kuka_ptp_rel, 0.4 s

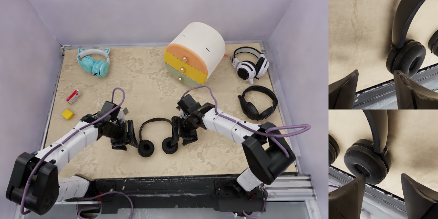R joints 36 97 57 -37 -22 34, 194 -62 38, -7 42 -91, 6 -91 -42, 52. L joints -23 81 43 -39 21 -32, 181 142 45, 3 -42 -91, 11 -90 42, 53. Camera -26 -8 898, 40 1 -92, -2 -100 -1

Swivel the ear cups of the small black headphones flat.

R: PTP_REL {A1 1.51, A2 1.51, A3 -0.10, A4 4.78, A5 -1.94, A6 3.11}
R: GRIP(52.1)
L: PTP_REL {A1 -2.36, A2 2.23, A3 -0.19, A4 4.96, A5 2.14, A6 -2.82}
L: GRIP(52.4)
